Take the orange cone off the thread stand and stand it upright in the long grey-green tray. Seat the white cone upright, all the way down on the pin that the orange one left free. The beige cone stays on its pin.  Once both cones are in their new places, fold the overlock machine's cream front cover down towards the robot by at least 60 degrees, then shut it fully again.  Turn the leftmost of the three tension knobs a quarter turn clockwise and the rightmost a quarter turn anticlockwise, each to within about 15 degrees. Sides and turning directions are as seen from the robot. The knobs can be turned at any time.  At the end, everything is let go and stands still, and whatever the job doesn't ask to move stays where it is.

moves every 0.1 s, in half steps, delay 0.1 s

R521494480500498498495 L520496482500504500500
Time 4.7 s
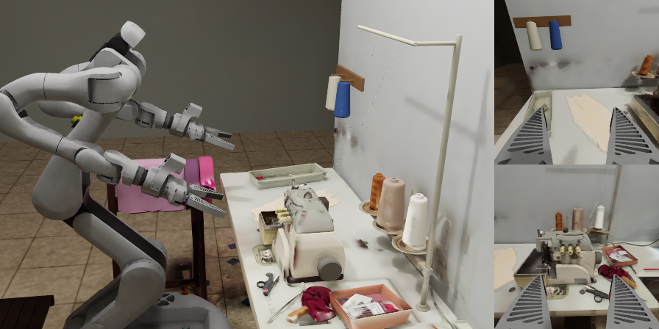C520 R482669614591539514514501401119e329590616 L483657752593535510510503401118e320607726 E500544

R543488461501496496495 L543492467500506502500
R556480457503494494500 L555486461500508502500
R542484473502494496500 L542486473500506500500
R542484473502494496494 L542486473502506498490
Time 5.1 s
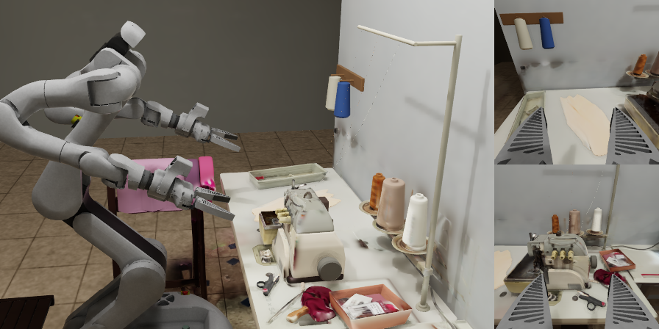C520 R489667606591537516517501401114e332600612 L490656746593537506506502400118e324617730 E500544

R549484464502494496494 L547488466502508500490
R558484457503494494500 L555484461500510500495
R542488473501494496500 L542484475500506500500
R542488473501494496494e532548454 L542484475502506498495
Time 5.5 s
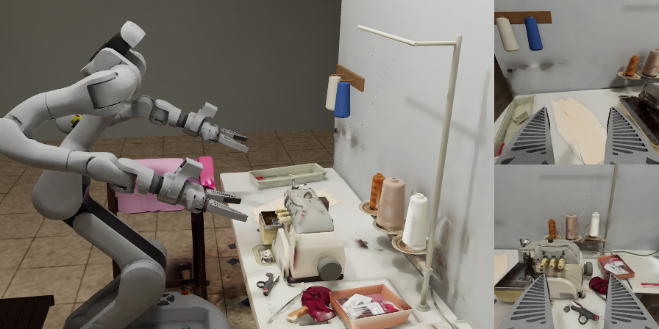C520 R498665599592535520521501402108e337613604 L499655739593538501500502400108e334629734 E500544

R549486462502494496494 L548486468502508500495
R556484457502494496500 L555486463500508500500
R542488473502494496500 L541484477
R542488471501494496494 L541486477502506500494
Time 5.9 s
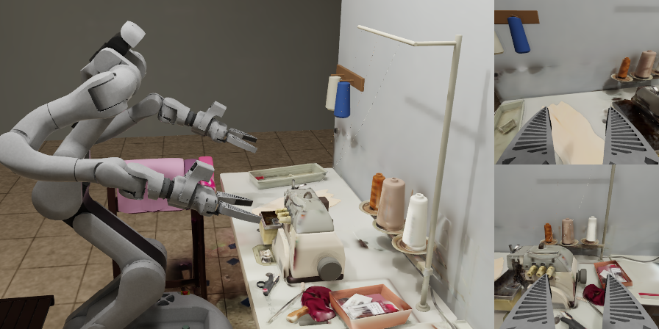C520 R507662591592533523524501403101e345622595 L507653732592538496495501400103e347641737 E500544

R549486460501494496494 L548492468502508502494
R558482457502494496500 L557486463500508500500
R542486471502496496500 L543486477
R544486473501494496495 L541486477502504500495
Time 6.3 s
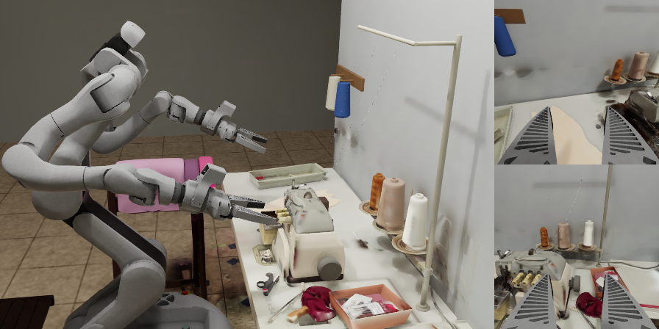C520 R516660583591530527528502404095e355629586 L516652725592539491490501400097e363650739 E500544

R555486467502492496495 L548490470502508502495
R565484462502492496500 L557486467500508500500
R548486474 L542488471500506500500
R551484478501494496500 L540488469500506500494
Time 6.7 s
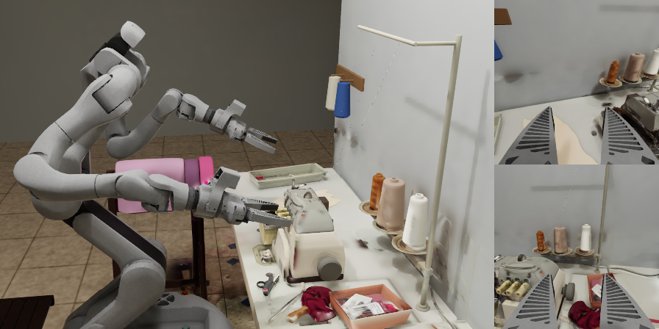C520 R526658577591528531532502405090e366634578 L525650719591540488486501401092e379655740 E500544

R561486478501492496500 L549488464500508500494
R572484473501492496500 L556488459498508502500
R552486485502494498500 L540490469498506502500
R554486491502494498495 L540490469500506502495
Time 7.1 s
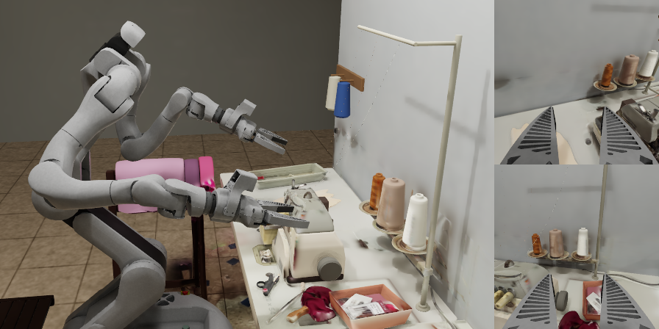C520 R537656572590527535536501407090e379636571 L534649712590541483481501402086e392657740 E500544

R566492492500492498495 L547494462500508502495
R576488490500492498500 L553492460499508504500
R558484491501494496500 L540492475
R559482497501494496500 L542494473501504504500
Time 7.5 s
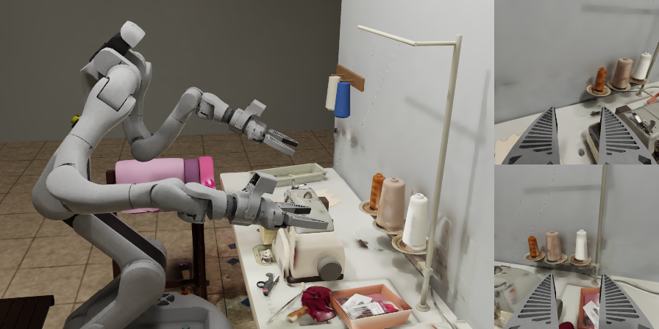C520 R549656570588527539540502408084e392637566 L542648705589540478476500403081e402657738 E500544

R568488503500492498500 L551498464501506504500
R578484502498490498500 L558496459499506506500
R574482501498492498500 L560498457499504504495e566488442
R568480501499494496500 L563502452498504504495e559486451
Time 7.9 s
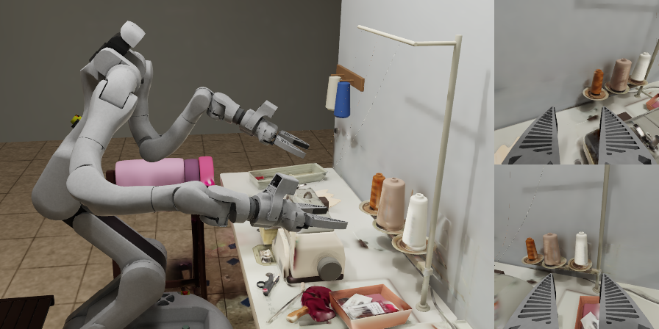C520 R561656570586527544545503411084e406636563 L552649698588542476473500404080e413656732 E500544

R560482504499496496500 L558500455498506502500
R560486506499496496500 L559502461
R561488510500496498500 L562506458
R558486507 L557506461
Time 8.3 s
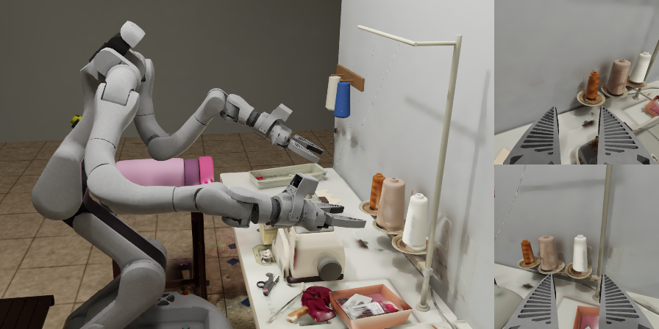C520 R573656572584526547548503412084e418635563 L563651690586544474471500404076e422653725 E500544

R559486510499498496500 L556508459
R560492516 L560512459
R557486515499498496500 L555510465
R558488520 L555510465
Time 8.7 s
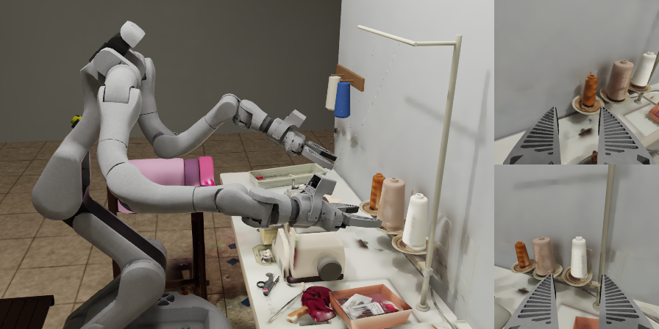C520 R583657575583526548550502413084e429634565 L574654683586544474471500404076e429650720 E500544

R561492524 L559514461
R555490523 L555512463e540480505
R559490524 L553510464e543478512
R565498530 L556510475
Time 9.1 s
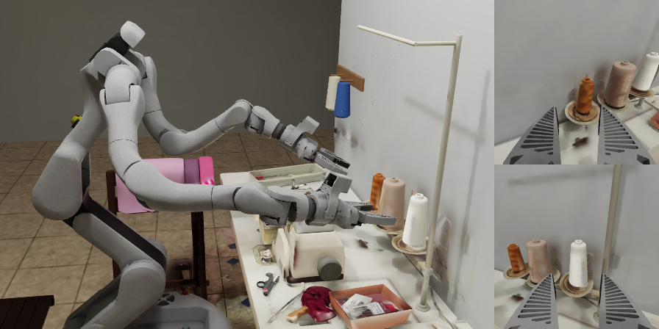C520 R595658581583527549550502414084e441634570 L586658675586543473471499404076e436646718 E500544

R565494530 L552510472
R546488520 L535502478
R538490517 L529502481e528482518
R534498518 L529504481e531482522
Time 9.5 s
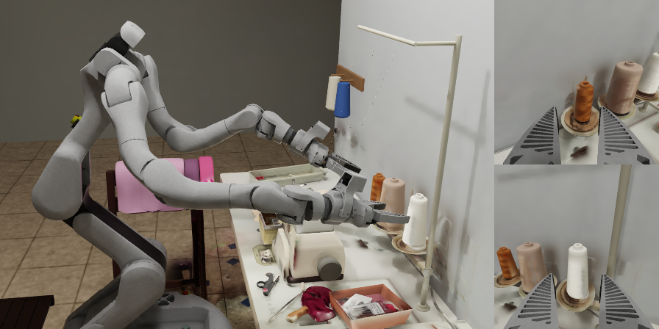C520 R603659585583526549550502413084e449633575 L593660671586543473470499404076e442642718 E500544

R532496518 L531504494
R526494515 L525500491
R523496513 L518500488
R519498512 L515500490e518488518
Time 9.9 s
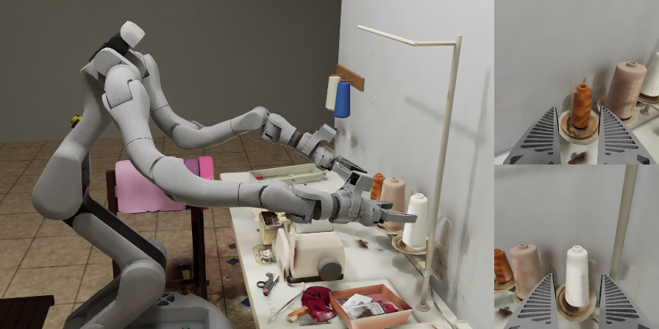C520 R609659588584526548550502413084e454632578 L598662669586543473471500404076e446639720 E500544

R515496510 L513498494e519488523
R513496510 L515498506
R511498509 L512498500
R511498509 L509500493
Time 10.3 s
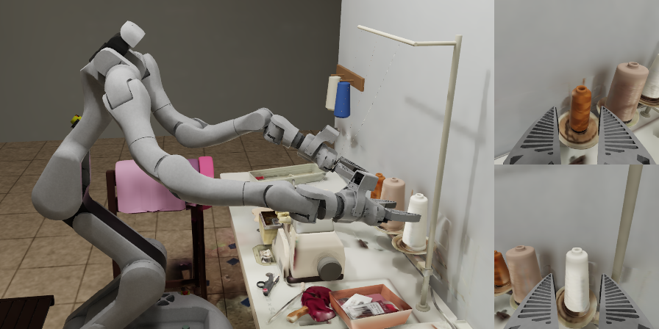C520 R611659589584526548550502413084e457631580 L600662668586543473471499404076e449637723 E500544

R511500509 L509498491e512490514
R509498507 L507498493e514490518
R505498505 L509496507
R501498504 L505496505
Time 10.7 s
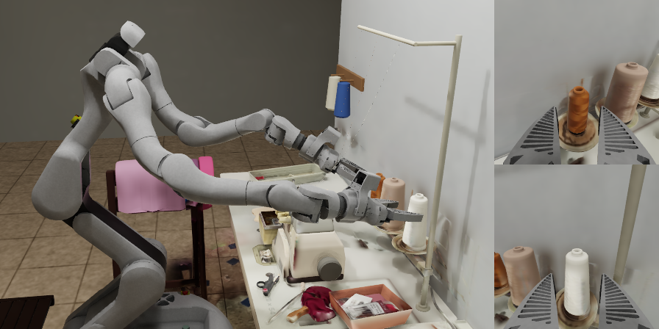C520 R613660590584525548550502413084e459630581 L601663666586543473471499404076e451635724 E500544

R499500504
R499500504
hold
hold
hold
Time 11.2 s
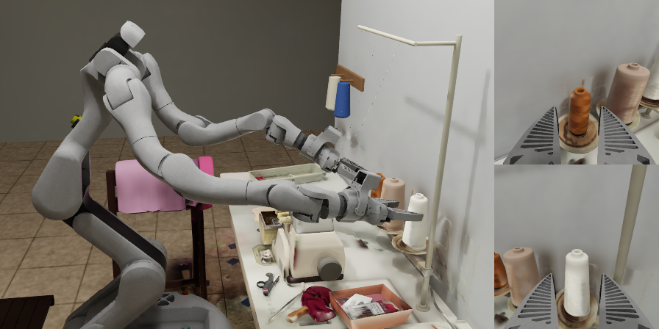C520 R613659590584525548550501413084e459630582 L601662666586543473471499404076e452634724 E500544

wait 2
R517506512 L515508494
R530510520 L527514491
R532498518 L528510489
R528492514 L524506489e525474509
R525496513 L521506491e523474511
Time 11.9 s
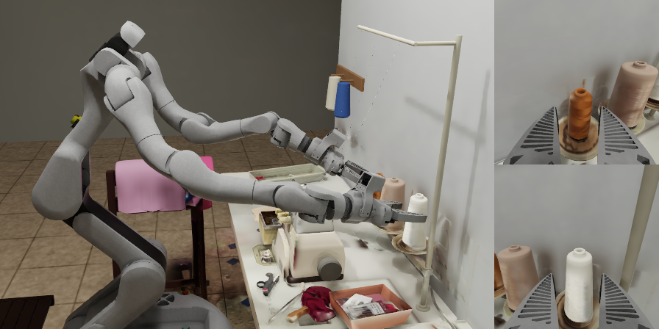C520 R617662593583526549550501413084e464628585 L605665664586543473471499404076e455631724 E500544

R519494510 L519502507
R515494508 L514502502
R515496506 L513504496
R513498506 L511504493
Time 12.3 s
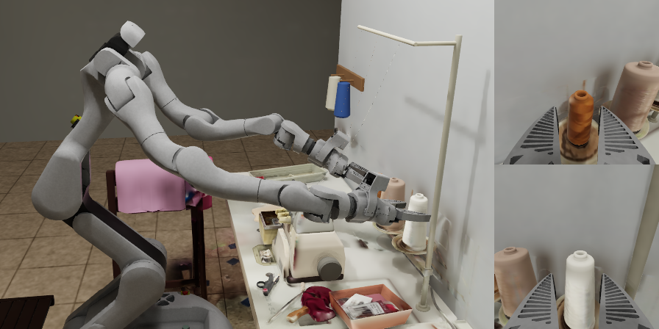C520 R620662595584526549550501413084e467626588 L609666665586543474471500404076e458627725 E500544

R514496504 L509502493
R512496504 L509502493e513484510
R510494503 L507500493e515482512
R508496503 L511498507
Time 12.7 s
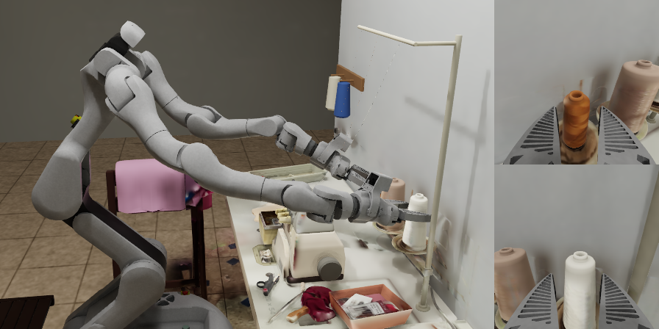C520 R622663596584526549550501413084e470624591 L610667663586543473470499405076e460625725 E500544

R508498503e517484510 L507500505
R508496501502498500495e515484508 L504502501500502500495
R506494503502500500495 L502500496500502500495
R508482483500504498492 L502500498500500500492
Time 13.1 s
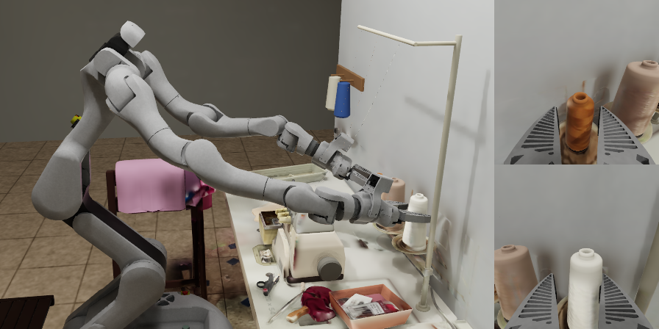C520 R623664599583526550551502414081e472623592 L611667664586543473470499404073e461623726 E500544

R503492490502502500492e503498504 L500498498500500500492
R501500492502502500492e507496507 L498498498500500500492
R500502500502500500492 L498498498500500500492
R500500500500500500492 L498504500500500500492
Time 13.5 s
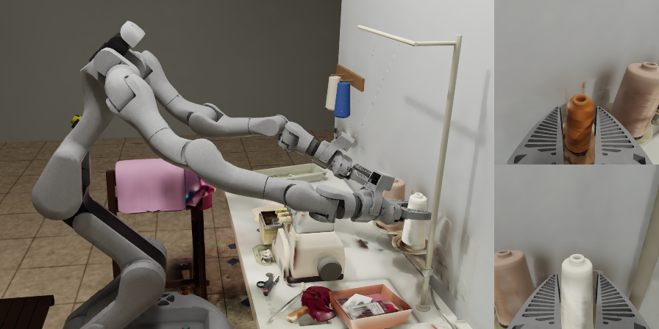C520 R623662597583525549550501414068e472622592 L612667664586543473470499404060e462623725 E500544

R500498498500500500492 L498504500500500500492
R502496498500500500492 L498504498500500500492
R501502496500500500492 L500500498500500500492
R500500500500500500492 L500500500500500500492
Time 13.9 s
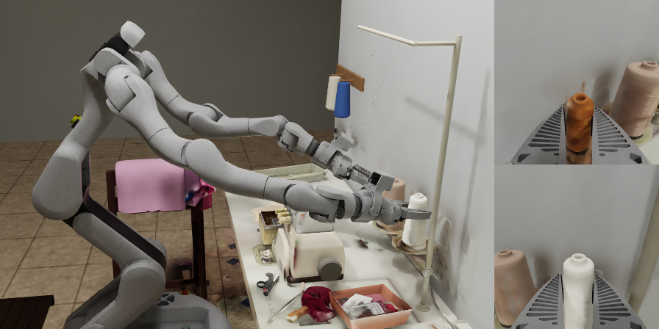C520 R623662597583525549551502414054e472622592 L612667663586543473470499404047e461623725 E500544

R500500500500500500492 L500502502500500500492
R500502500500500500495 L500500500500500500492
R500502498500500500495 L500500500500500500495
R500500500500500500506 L500500500500500500495
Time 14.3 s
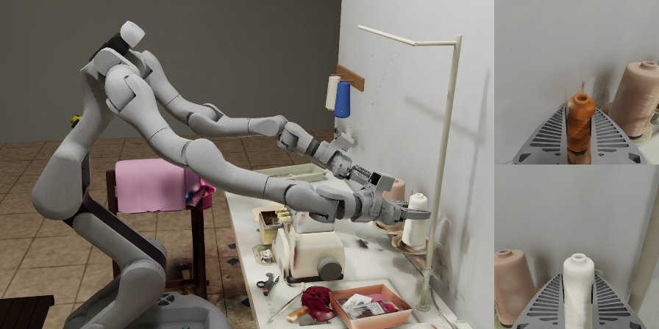C520 R623663597583525549551502414053e473622592 L611667663586543473470499405043e461623725 E500544

L500500500500500500506
hold
R500470498 L500470500
R500438498 L500438500
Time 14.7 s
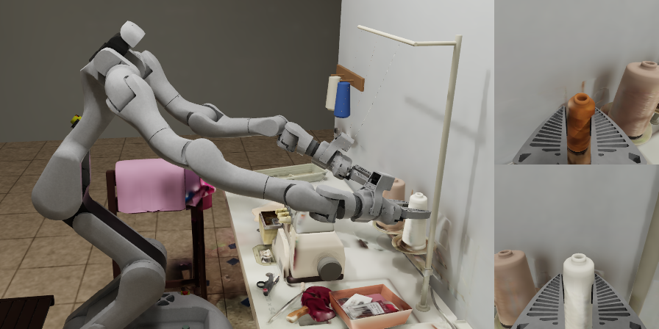C520 R623662597583525549551502414053e472622592 L611666663586543473470499405043e462623725 E500544

R498422498 L502420502
R496424498 L504414501
R498422498 L504414501
R498420500 L502412496
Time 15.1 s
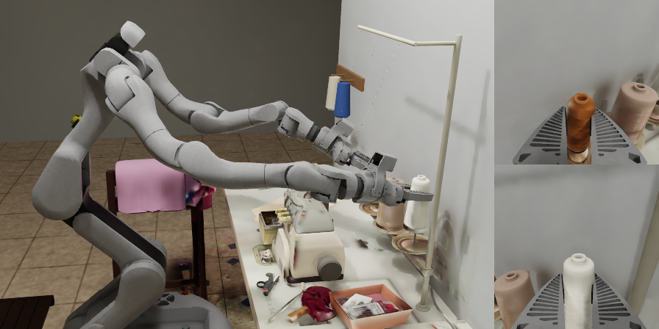C520 R623647597583526549551501414053e470622587 L611653664586543473471500404043e463621726 E500544

R500416500 L502410496e521466509
R502410500 L501410496e523462511
R502442500 L503440504
R502472500 L504474501
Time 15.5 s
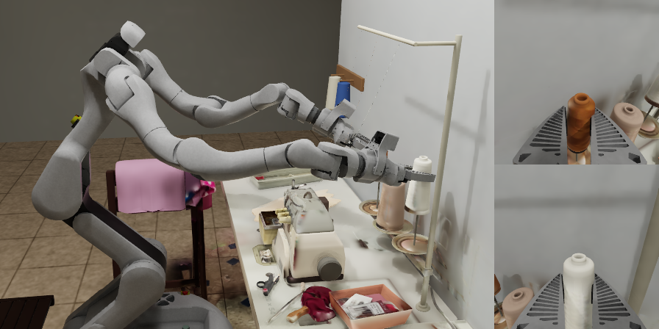C520 R623634597583526549551501414053e470619584 L611638663586543473470499404043e466616727 E500544

R500492502 L502496500
R500492502
R500492502 L500496500
R500492500 L500496500
R500494500 L500496500
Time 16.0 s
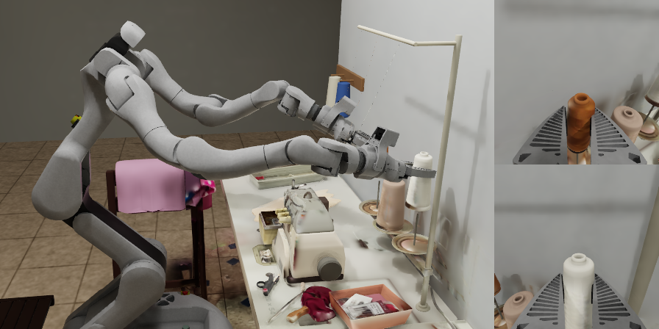C520 R623632597583526549551502414053e470619583 L611637663586543473470499405043e467615727 E500544

R500496500
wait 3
R473496487 L488498519
R447494473500502500500 L475496535500496500500
R432512465498504502500 L468504546500494500500
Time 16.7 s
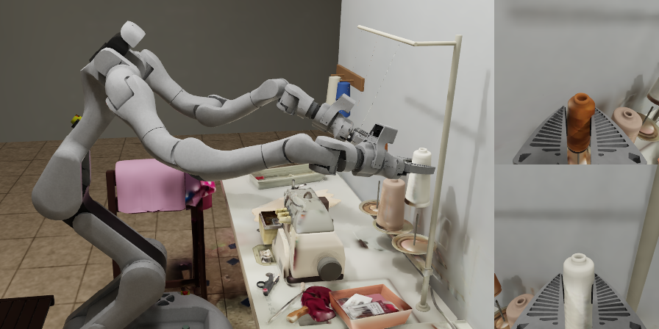C520 R621628595584524549550502414053e468620581 L610635666587542473471499404043e466616729 E500544

R448524479 L474510527
R446524479498502504500 L474510531500496502500
R439512472499504504500 L467506538500494502500
R430516467 L462506544500494502500
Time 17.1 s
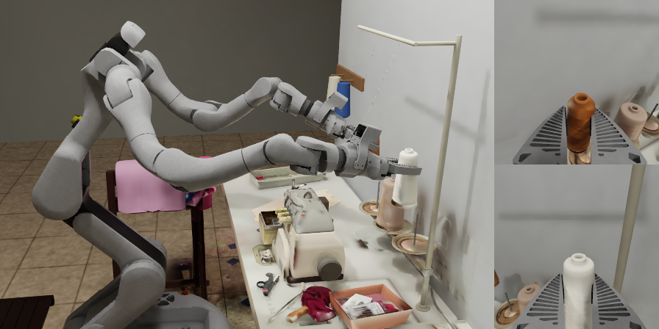C520 R610627590585523547548502412053e458625574 L605634673587542476474499403043e462622732 E500544

R452524482 L474510527e485516522
R452522484498502504500 L474508531502496500500e485516526
R440510478 L470502549502492500500
R436516478498502502500 L466502548500494500500
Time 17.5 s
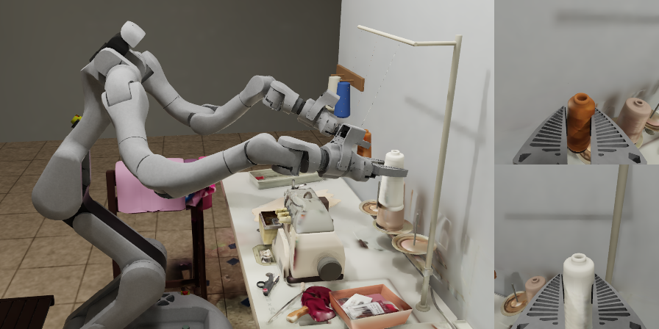C520 R600626584586524545546502411053e448628569 L600634681588543480478499403043e459627735 E500544

R434522481 L462508544500494500500
R428520483499502504500 L459510549500494502500
R431520487 L462512544500494502500
R431524491499502506500 L464512546502494502500e472520527
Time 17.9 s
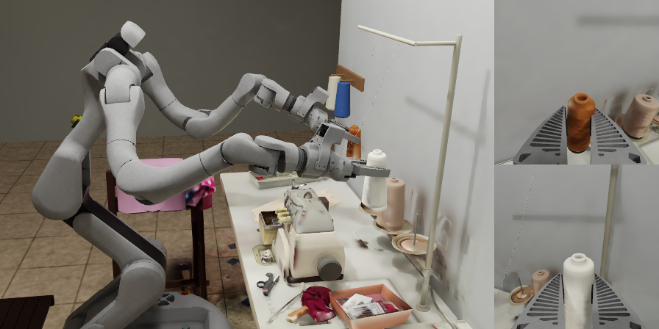C520 R587625579587524544545501411053e437631565 L593633691589542483482499402043e453632738 E500544

R426518493 L464514548500494502500e472520533
R432520495 L469512554502494500500
R430522497499502504500 L467516550502494500500
R426516499 L465518550500494500500
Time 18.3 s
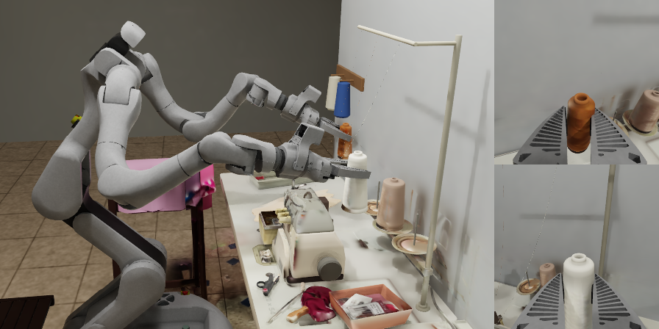C520 R574625577587525542543501410053e426634563 L586634700590542487486499401043e448636743 E500544

R429518501 L466518546500494502500
R429518507 L468522544500494502500
R424514510 L470522543500494502500e469510536
R422514512502500502500 L470522545500494502500e467508540
